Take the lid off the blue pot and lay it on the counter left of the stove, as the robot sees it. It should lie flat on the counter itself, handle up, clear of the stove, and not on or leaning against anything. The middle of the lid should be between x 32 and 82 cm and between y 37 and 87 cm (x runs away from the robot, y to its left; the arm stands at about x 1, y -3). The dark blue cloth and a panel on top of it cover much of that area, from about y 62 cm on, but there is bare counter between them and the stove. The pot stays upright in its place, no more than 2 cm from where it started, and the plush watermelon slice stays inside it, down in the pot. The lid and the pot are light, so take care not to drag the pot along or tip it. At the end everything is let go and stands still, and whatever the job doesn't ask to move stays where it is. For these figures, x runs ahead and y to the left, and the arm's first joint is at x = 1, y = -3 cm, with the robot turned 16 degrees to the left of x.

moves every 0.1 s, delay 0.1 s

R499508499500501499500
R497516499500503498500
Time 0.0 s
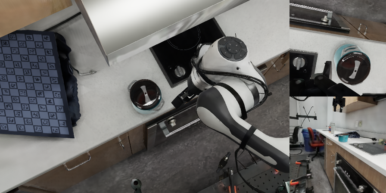C573 R534787335480598495425481437088e624714246

R493531499500505497500
R489544500501507496500
R483553503501508495500
R480557506502509494500
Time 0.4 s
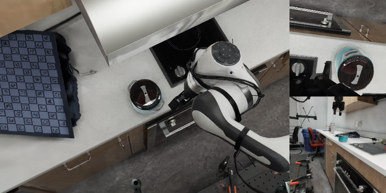C573 R532796334482598495422482440088e622714248

R473554512502509494500
R468550517501509494500
R462542524501510494500
R456535531501510494500
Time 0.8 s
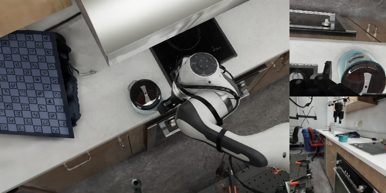C573 R524814337487599497416488448088e613716258

R452525536501510494500
R450518538501510494500
R455511536501510494500
R461507532500510494500
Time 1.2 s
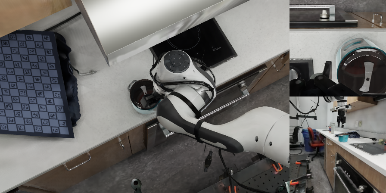C573 R513820344491600499411492455088e604719268

R471503525500509493500
R478500520500509493500
R485498515500508494500
R490497512500507494500
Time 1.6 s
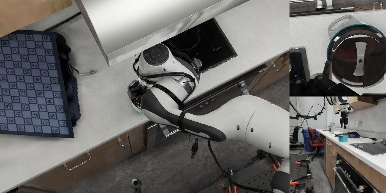C573 R504823351495600500408496462088e597724277

R496497509500505495500
R499497506500504496500
R501497505500502496500
R502498504500502497500
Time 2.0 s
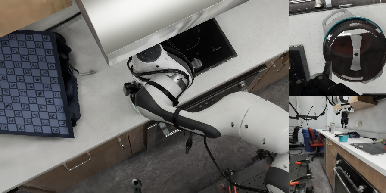C573 R501822352497600500406497466088e594727279

R503498503500501497500
R503498503500501497500
R502498502
R501499502
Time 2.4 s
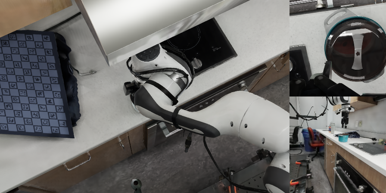C573 R502822353499600500406499467088e594727279

hold
hold
hold
hold
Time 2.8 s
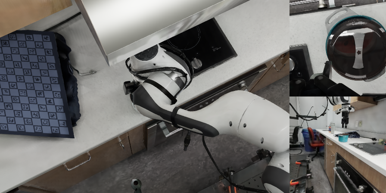C573 R502822353500600500406500467088e593727280

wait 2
R501506499503500502500
R502513498505500505500
R502520498507500507500
R504524497509500508500
R506523496510500509500
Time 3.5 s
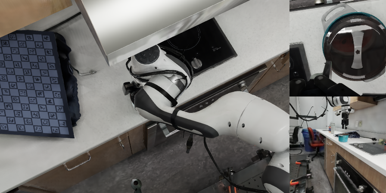C573 R501826354497600503406498467088e593727280

R507521496510500509500
R508516495508500507500
R508512495506500504500
R508506496504500503500
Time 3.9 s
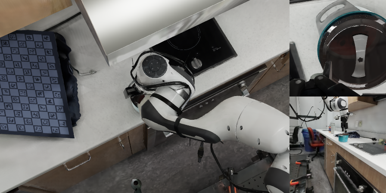C573 R500834355490599510406494466088e594726279

R506502496503501503500
R505499497502501502460
R505497497502501502460
R505497497502500502460
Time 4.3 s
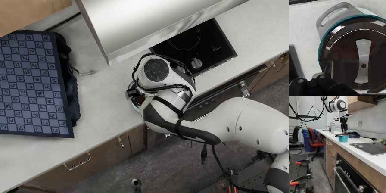C573 R501836354490599511406494466080e594726278

R505497497502500502460
R505497497502500502460
R505498496502500502460
R504500496501500501460
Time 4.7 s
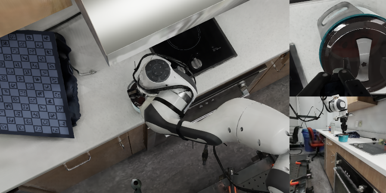C573 R501835354489599512406493466040e595726278

R504501498500500500465
R502502499500500500475
R500502501500500500486
R500502501500500500489
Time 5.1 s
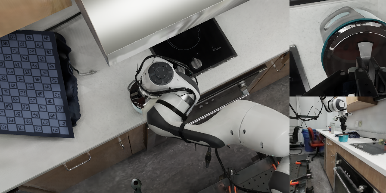C573 R502834353488598513406493466012e596725276

R500502501500500500489
R500502501500500500489
R500502501
R500502501
R500502501
R500502501
R500499501
R500496501
R500488501496500497490
R500481500493500494490
R500472500489500490490
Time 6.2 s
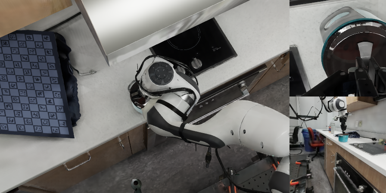C573 R503834353489599513406494466012e596725276

R496464501486500489490
R491471501488499492490
R487481501491499496490
R486492500494498499490
